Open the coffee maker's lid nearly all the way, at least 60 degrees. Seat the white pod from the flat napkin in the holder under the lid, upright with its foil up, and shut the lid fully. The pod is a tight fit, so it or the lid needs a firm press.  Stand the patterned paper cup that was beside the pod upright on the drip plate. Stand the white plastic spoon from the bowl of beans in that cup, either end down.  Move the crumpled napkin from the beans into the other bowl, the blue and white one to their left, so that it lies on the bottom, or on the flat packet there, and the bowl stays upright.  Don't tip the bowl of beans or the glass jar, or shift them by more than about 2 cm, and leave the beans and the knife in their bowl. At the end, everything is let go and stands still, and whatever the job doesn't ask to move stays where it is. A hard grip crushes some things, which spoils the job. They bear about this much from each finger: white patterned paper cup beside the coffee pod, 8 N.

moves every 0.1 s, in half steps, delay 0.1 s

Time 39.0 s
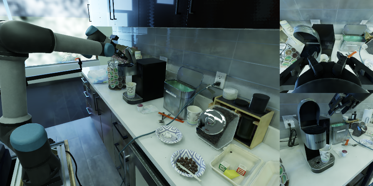C523 R473555531565565540553500415074

R538614328501492498500
R542634346501492498500
R549656381
R552674410
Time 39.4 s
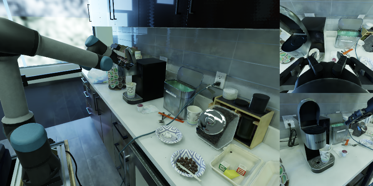C523 R477569510563565542556499417074

R555686438
R555696459
R556700471
R556700479
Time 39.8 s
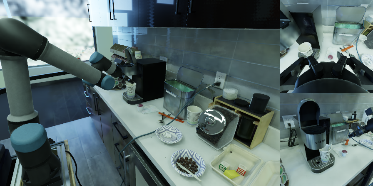C523 R484591502563564543557500418074

R551682484
R546666486
R536632487
R528604490
